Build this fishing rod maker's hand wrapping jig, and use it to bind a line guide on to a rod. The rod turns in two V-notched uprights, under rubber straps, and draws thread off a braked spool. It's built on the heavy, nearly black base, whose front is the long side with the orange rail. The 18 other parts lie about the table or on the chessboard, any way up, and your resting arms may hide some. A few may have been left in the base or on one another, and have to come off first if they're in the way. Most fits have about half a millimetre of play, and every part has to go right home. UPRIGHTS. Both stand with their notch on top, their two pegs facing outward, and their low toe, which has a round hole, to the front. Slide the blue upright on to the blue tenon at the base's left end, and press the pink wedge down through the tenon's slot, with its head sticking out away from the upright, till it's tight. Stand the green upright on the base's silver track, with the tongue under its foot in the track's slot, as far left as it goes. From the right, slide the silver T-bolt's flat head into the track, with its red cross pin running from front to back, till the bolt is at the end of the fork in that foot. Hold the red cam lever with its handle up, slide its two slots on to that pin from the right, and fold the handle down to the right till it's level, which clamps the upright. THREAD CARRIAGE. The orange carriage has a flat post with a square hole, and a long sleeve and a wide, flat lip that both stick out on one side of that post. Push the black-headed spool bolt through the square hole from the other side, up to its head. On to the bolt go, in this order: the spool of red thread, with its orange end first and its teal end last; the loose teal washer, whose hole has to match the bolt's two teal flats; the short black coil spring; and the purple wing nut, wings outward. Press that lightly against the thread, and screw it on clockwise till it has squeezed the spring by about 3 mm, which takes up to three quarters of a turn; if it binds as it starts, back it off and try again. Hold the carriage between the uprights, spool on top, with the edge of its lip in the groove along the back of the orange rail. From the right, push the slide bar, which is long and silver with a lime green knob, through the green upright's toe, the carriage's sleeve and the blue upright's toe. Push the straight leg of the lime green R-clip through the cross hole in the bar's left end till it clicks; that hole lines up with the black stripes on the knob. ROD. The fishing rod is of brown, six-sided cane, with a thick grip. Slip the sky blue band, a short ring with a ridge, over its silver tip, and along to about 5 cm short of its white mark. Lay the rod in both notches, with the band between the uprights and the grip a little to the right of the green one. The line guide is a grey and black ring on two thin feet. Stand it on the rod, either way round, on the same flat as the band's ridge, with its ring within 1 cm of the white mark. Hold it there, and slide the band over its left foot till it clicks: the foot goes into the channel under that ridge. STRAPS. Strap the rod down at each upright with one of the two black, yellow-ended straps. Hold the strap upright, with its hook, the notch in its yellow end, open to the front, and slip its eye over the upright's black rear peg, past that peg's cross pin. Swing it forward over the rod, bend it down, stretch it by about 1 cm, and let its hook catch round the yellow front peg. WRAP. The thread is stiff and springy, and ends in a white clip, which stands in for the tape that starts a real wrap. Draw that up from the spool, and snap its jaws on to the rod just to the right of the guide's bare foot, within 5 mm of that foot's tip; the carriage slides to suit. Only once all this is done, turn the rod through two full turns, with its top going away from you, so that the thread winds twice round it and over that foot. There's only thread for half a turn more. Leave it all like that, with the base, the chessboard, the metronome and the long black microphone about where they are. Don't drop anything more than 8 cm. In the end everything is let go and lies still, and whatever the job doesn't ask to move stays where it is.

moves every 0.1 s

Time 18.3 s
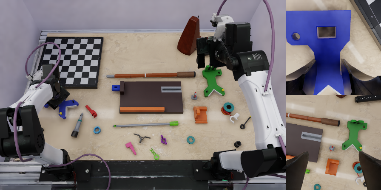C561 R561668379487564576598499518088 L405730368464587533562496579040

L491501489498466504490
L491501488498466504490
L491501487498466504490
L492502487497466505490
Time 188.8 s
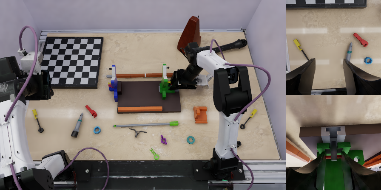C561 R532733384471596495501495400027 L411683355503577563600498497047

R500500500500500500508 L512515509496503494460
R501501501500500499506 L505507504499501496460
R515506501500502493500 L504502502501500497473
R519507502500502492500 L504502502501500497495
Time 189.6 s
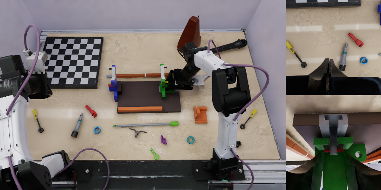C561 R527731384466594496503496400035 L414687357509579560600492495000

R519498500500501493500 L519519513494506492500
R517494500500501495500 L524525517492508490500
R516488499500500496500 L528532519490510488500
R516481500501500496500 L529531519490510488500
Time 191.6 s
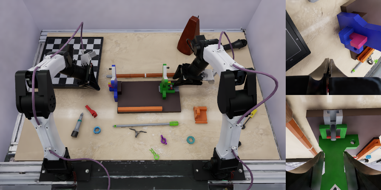C561 R536722385470595496501497400035 L450727384568573510573436474000

R499502500 L513501501497507494500
R499502500 L513501502497507494500
R499502500 L513503500497507494500
R499502500 L512503498496506494500
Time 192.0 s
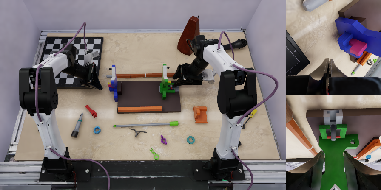C561 R536722385470595496502497400035 L453729385571570507569433473000

R499502501 L511501498496506494500
R499502501 L511501499496506494500
R499502500 L510499498497506495500
R500502501 L508498497497505496500
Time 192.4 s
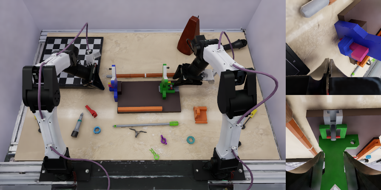C561 R536722385470595496502497400035 L455731386573568504566430472000

R500502500 L506496496498504497500
R500502501 L505495496498504497500
R500502501 L504495496498503497500
R500502501 L504495497498503498500
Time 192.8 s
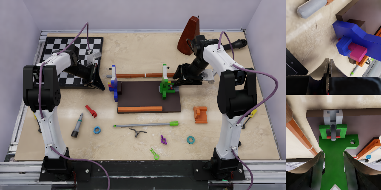C561 R536722385470595496502497400035 L455731386574567503565430472000

R500502501 L504496497499503498500
R500502500 L503498497
R500502500 L502500496
L500501498
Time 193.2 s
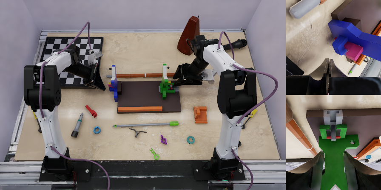C561 R536722385470595496502497400035 L456730385575566501563428471000

hold
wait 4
L506500501
L512501502500499501500
L512501502
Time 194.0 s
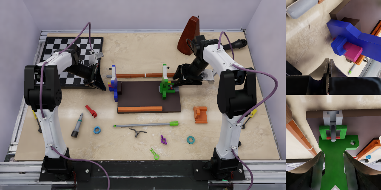C561 R536723385470595496502496400035 L458730385575566500563428471000

L513501502
L511501502
L507501502
L507501501
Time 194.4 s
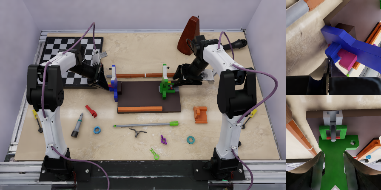C561 R536723385470595496502496400035 L461730385575566499563428470000

L507501500
L509501500
L511501500
L514501500
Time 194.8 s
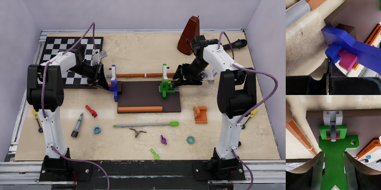C561 R536723385470595496502496400035 L461730385575567500564428473000

L516501501
L516501500
L516500500
L515500500
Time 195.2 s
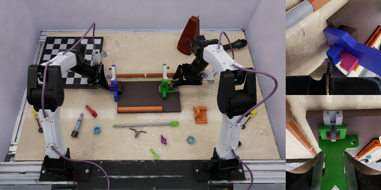C561 R536723385470595496502496400035 L461731385574568500565429474000

L516499499
L516499499
L515499499
L516499499502501499500
L515499499502501499500
L515499499502501499500
L516499499502502498500
L515499499502502498500
L515499499502502498500
L516499499503502498500
L517499499502502498500
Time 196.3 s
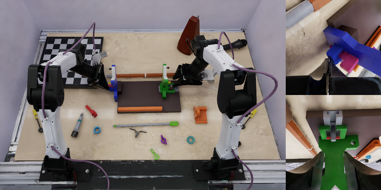C561 R536723385470595496502496400035 L461731386573568500566429475000

L519499499502502498500
L521497499502502498500
L522496498502502497500
L524496498502502497500
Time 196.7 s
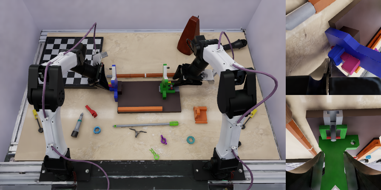C561 R536723385470595496502496400035 L461731386572569501567430475000

L525495498502502496500
L525494497502502496500
L524493497502503495500
L523493496501503494500
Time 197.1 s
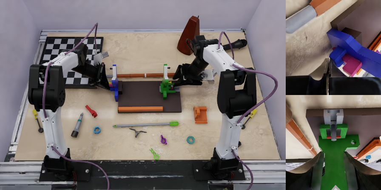C561 R536723385470595496502496400035 L462732387571571502569432474000

L523492495501503494500
L522492495501503494500
L522492495501503494500
L522492495501503494500
L522492495501503494500
L523492495501503494500
L522492495501503494500
L522492495501503494500
L522492495501503494500
L523492495501503494500
L500500500500500500500
hold
hold
hold
hold
L501500500
L500500500
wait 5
L492495500
L485490500
L482487499500496502500
L480487498499492505500
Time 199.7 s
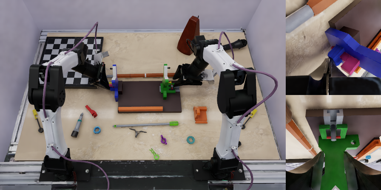C561 R536723384470595496502496400035 L462731386571571501568432473000

L479487496499488507500
L476485494498485510500
L473485489498481514500
L472486488499477518500
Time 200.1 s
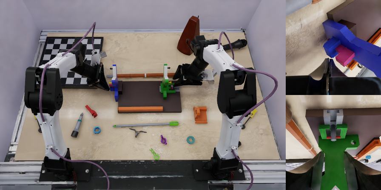C561 R536723384470595496502496400035 L460728383567574504573434482000

L472491482498473521540
L473493481498471522540
L475495480499470523539
L477496479499470523509
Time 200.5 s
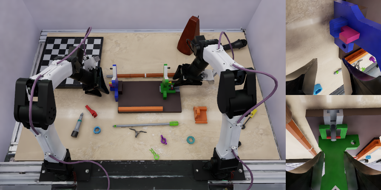C561 R536723384470595496502496400035 L457725375553584513585447501043

L477496477498469523505
L475495477498468523500
L473494477498468523500
L471494474498468524500
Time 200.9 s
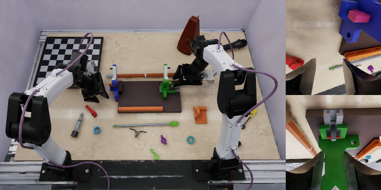C561 R536723384470595496502496400035 L456722368537591520590460518046

L470495472497468524500
L469497472496469523500
L469499478497473520500
L469502481497474519500
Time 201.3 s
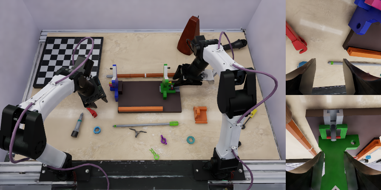C561 R536723384470595496502496400035 L454719360517596524588475540046

L469504483497476519500
L471504483497478518500
L472504486498481516500
L472505489499482516500
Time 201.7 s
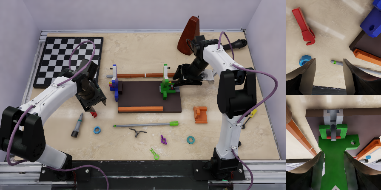C561 R536723384470595496502496400035 L453720357505598521584485553046

L472507491500482516500
L473509492500482517500
L473510492500482517500
L473509493500485516500
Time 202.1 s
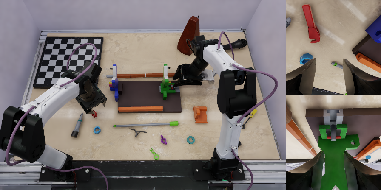C561 R536723384470595496502496400035 L452721355497598521579490560046

L473509495499488514500
L474508495499491512500
L475508496499493511500
L476507496499494511500
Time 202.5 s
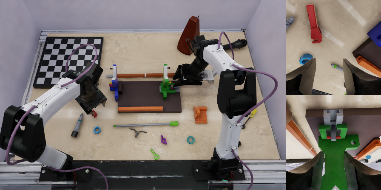C561 R536723384470595496502496400035 L451721355493598521576492565046

L476507496499494511500
L478506497500495510500
L483504499500496508500
L488501501501497505500
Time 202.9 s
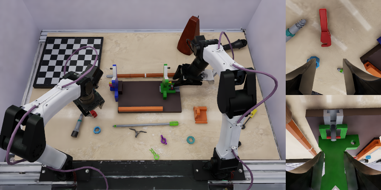C561 R536723384470595496502496400035 L447723353485597519574498567046

L492499503501498503500
L496499503
L499499502
L501499501
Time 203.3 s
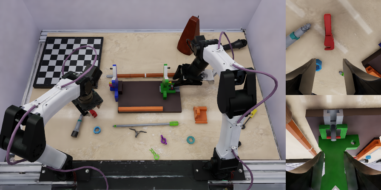C561 R536723384470595496502496400035 L445723354482597519573500568046

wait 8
L500509502
L498518504500499500500
L498519504
L498522503
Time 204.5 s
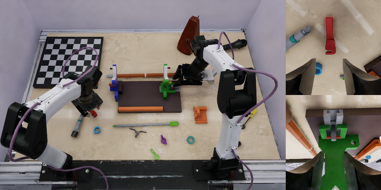C561 R536723384470595496502496400035 L444727354481597517572502569046

L499520504502499500500
L499519505
L498517505
L499513505
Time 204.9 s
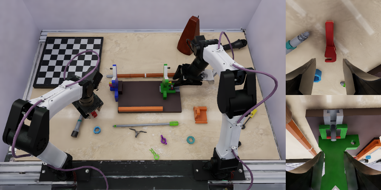C561 R536723384470595496502496400035 L444731354481597517572502569046

L499511504
L499511503
L498513502
L498514502
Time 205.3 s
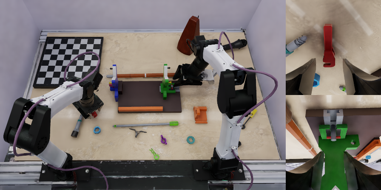C561 R536723384470595496502496400035 L444733355481597518572501570046

L498512502
L499509502
L499506502
L499504501
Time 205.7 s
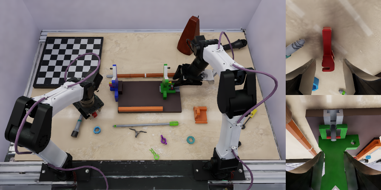C561 R536723384470595496502496400035 L444735356482597518571500570046

L498504500
L498504499
L498503499
L499502500
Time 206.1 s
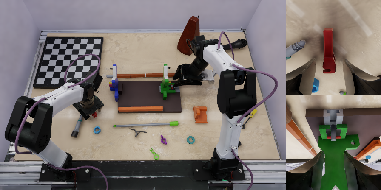C561 R536723384470595496502496400035 L444736355482597518571500570046

hold
hold
hold
L499500499499501501462
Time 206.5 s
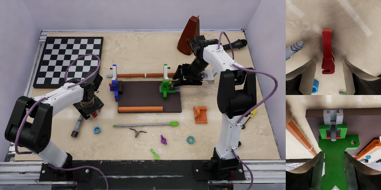C561 R536723384470595496502496400035 L444736356482596519572500570040

L499500499499500501462
L499500500499500501474
L499499500500500501489
L499499500500500501489
L499499501500500501489
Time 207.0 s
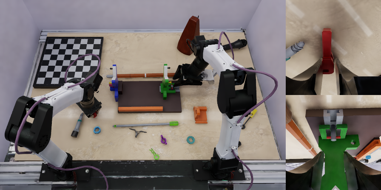C561 R536723384470595496502496400035 L444736356482596519572500570019

L500492501
L500484500
L501477500
L502470502
